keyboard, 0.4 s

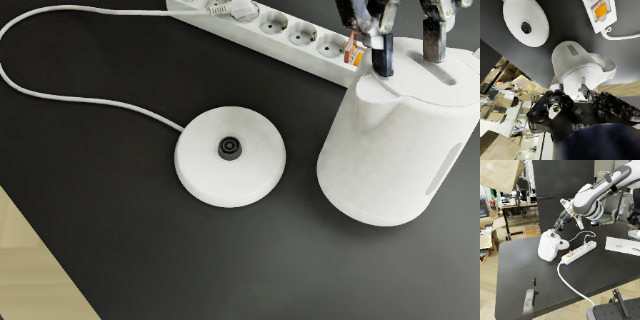R 151 352 275, 15 78 -61, 93 10 35, 50. Camera 539, 0 90 44, 100 0 0

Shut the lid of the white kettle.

> a9 f2 s20 i5 l2
